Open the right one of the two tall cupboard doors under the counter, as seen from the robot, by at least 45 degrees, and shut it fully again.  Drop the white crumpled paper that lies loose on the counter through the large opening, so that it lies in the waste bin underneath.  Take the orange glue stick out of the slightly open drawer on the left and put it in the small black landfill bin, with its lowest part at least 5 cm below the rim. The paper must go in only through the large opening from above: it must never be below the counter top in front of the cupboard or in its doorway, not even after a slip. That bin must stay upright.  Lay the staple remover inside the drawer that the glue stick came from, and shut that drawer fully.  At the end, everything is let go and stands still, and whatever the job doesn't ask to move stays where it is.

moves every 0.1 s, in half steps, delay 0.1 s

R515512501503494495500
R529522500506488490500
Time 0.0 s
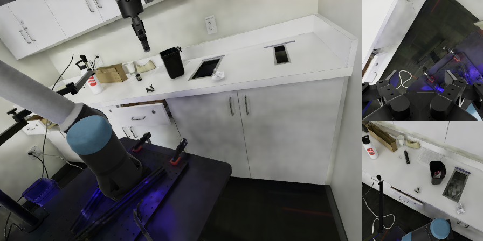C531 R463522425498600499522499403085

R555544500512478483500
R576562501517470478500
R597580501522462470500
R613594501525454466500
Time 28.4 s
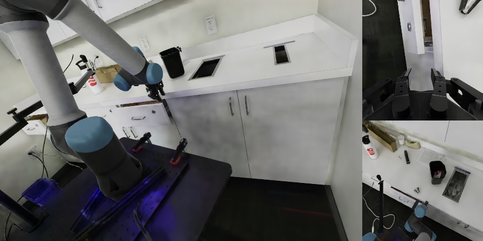C531 R439596481506593536541465584034

R332590510506488492493
R335580521506490492493
R334572529506494492495
R339562539506496492495
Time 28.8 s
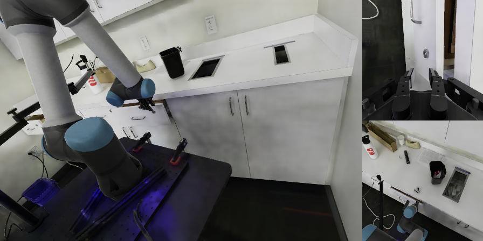C531 R419607483507592539535461585027

R340552547506498492500
R350540553506500492500
R359532555505500493500
R382524549505500493500
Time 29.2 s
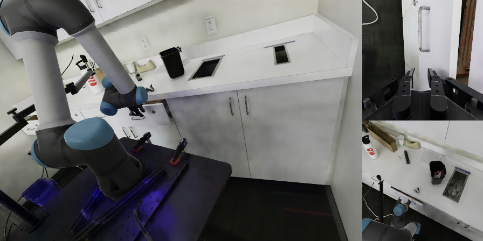C531 R400613489510591541533458585023

R403518543503500493500
R433512530
R459506518
R477502509
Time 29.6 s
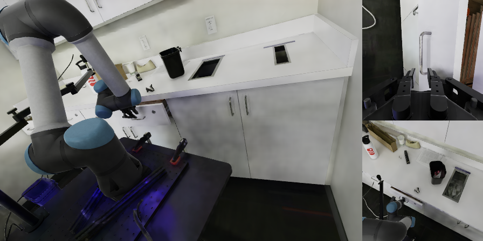C531 R389615494512590542532457584023

R491500504
R497500503
hold
hold
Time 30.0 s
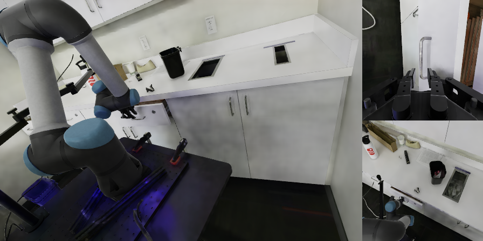C531 R388615494512590542532456584023

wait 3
R503516505
R505532511
R506548517
R507558521
R507556521
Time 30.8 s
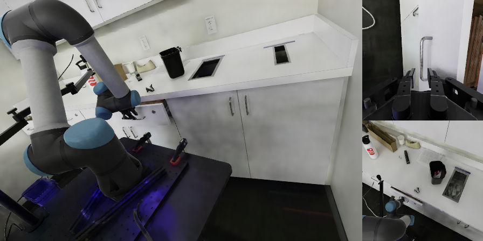C531 R389619496513590542532457584023

R504550520
R502534508
R497522497
R492510481
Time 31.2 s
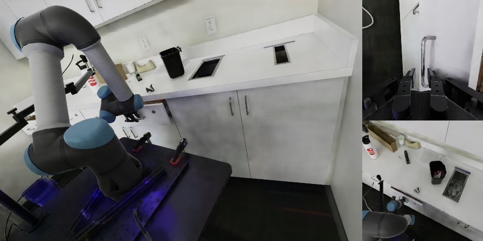C531 R389625497513590542532457584023

R487504470
R481502453
R478500439
R471500425
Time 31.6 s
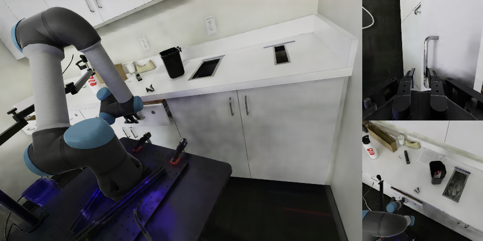C531 R388625494513590542532456584023

R466500413
R464500404
R460500398
R460500394
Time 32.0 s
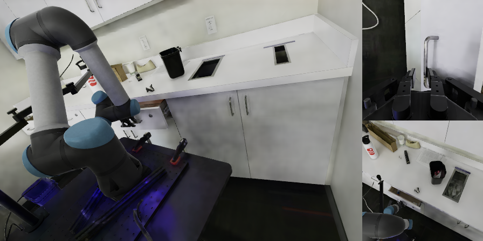C531 R384625484513590542532456584023

R459500392
R460500396
R463500400
R465500411
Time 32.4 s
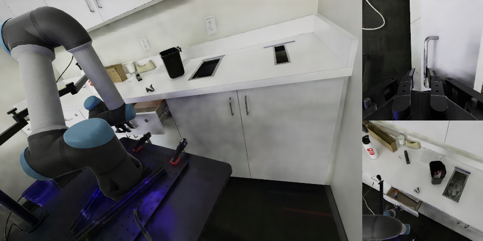C531 R379625472513590542532456584023

R470500421
R475500434
R479500445
R485500460
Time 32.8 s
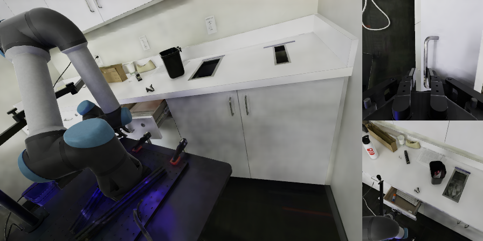C531 R376625464513590542532456584023

R490500474
R494500483
R498500490
R498500492
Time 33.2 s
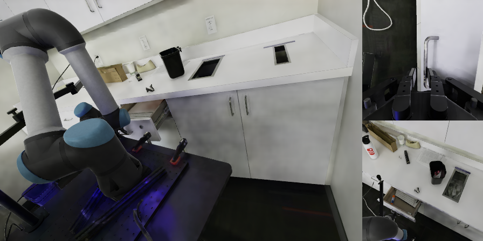C531 R375625461513590542532456584023

R499500494
hold
hold
hold
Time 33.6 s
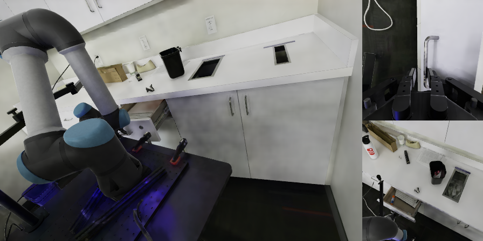C531 R375625460513590542532456584023

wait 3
R500492500504498507500
R498486498505494513500
R497468495509488523500
R496454491513484532500
R503430493515480540500
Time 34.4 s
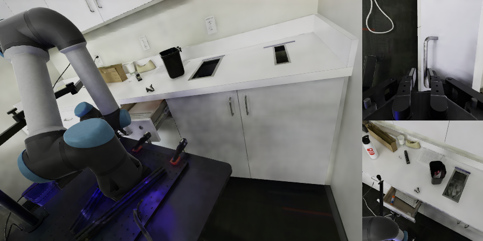C531 R374623459505590544532457584023

R511410495519476547500
R519394502520474551500
R524382505520474553500
R523386513515476550500
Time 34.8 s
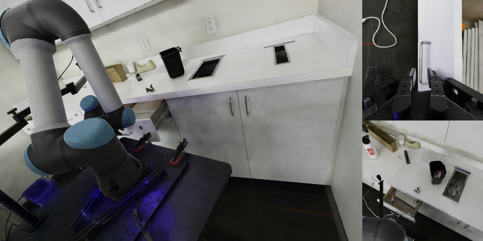C531 R375613458483586549533458585023

R521394522511478547500
R518414533501484539506
R516432544493488532506
R512452555481494525509
